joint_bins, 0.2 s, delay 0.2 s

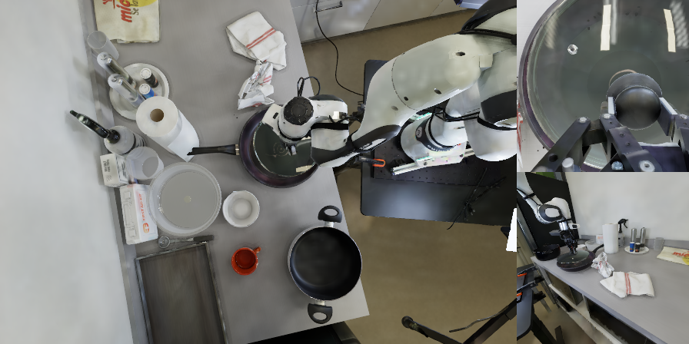R joints 13 14 -7 -142 0 156 -11, 473 47 121, -1 -2 -100, -30 95 -2, 46. Camera 554 298 1185, 1 -13 -99, -100 -8 0

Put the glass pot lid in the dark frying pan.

127 134 129 128 128 135 128 16
